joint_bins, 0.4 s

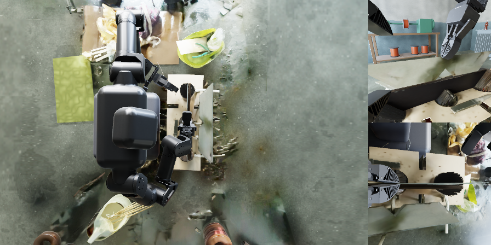R joints -24 -26 70 -120 22 70 54, 273 34 172, 2 39 -92, 100 0 2, 2. L joints 3 71 -82 -116 -44 37 43, 216 203 189, 81 -49 -31, -26 16 -95, 94. Camera 213 11 1996, 2 1 -100, 100 1 2

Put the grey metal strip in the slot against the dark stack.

138 132 124 157 124 101 114 0 128 128 128 128 128 128 128 255
